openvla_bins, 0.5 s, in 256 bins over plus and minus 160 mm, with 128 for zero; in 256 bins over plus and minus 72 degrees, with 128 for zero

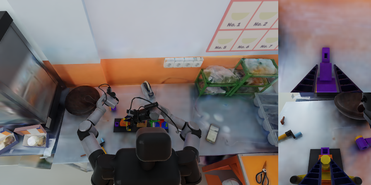R -114 213 1250, -87 26 42, 0 -85 52, 17. L -242 85 1427, -8 5 100, 99 -14 9, 32. Camera 1320, 1 -53 -85

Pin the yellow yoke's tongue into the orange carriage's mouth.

129 133 136 128 128 128 0 128 128 128 128 128 128 81
